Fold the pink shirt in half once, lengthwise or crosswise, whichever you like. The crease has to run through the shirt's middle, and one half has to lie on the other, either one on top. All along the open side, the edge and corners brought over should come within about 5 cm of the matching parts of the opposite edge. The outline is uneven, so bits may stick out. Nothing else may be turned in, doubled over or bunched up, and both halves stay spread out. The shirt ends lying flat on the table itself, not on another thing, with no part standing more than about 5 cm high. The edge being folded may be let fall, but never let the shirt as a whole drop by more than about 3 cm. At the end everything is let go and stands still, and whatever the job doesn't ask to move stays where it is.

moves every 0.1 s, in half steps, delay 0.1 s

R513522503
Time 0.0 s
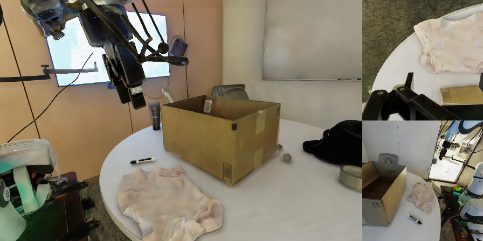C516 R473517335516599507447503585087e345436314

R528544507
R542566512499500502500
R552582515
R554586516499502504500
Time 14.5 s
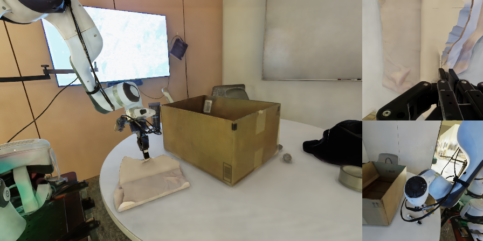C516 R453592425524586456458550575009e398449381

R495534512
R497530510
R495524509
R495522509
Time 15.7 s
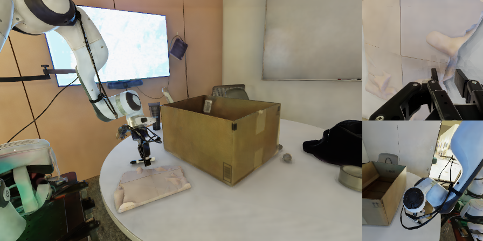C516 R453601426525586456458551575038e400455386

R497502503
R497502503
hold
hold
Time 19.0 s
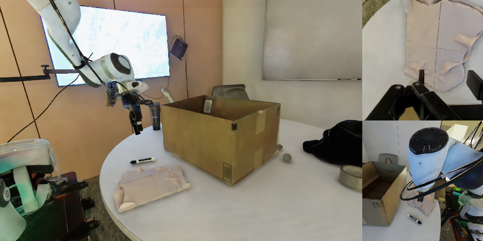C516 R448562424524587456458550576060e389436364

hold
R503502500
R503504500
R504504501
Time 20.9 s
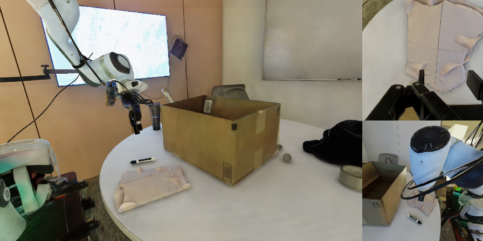C516 R448561424524587456458550575060e389436364

hold
hold
hold
hold
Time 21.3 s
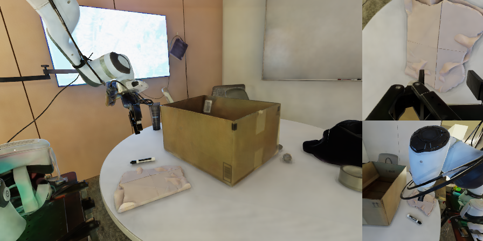C516 R448562424524587456458550576060e389436364

hold
hold
hold
hold
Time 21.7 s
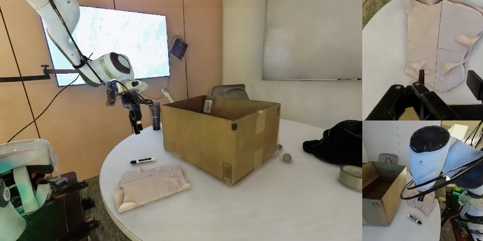C516 R448562424524587456458550576060e389436364

hold
hold
hold
hold
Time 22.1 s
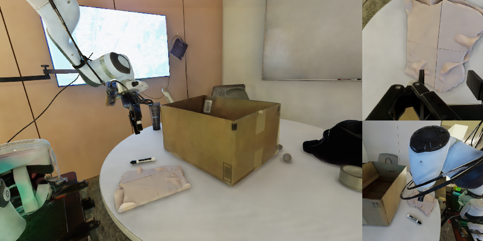C516 R448562424524587456458550576060e389436364

done
